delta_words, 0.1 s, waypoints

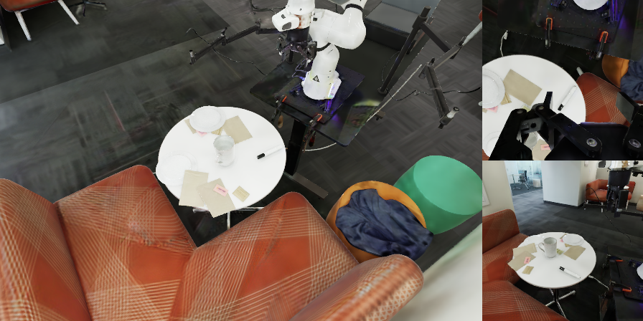R 202 644 891, 7 100 5, 88 -4 -47, 84. Camera 1027, -1 83 56, 100 1 0

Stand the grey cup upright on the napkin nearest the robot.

R left 5 down 5 near 5 close 39
